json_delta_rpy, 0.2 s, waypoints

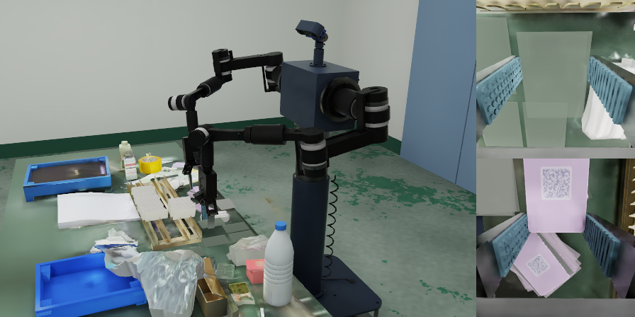R 472 -106 78, 0 24 -97, 100 0 0, 53. L 509 148 39, 1 0 -100, 2 -100 0, 62. Camera 954 1670 866, -33 -88 -34, -94 35 0

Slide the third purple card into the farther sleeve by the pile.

{"right": {"grip": 0.56}, "left": {"position": {"x": -3.7, "y": -2.1, "z": 9.0}, "rotation": {"roll": 0.4, "pitch": -0.5, "yaw": 8.1}, "grip": 0.68}}
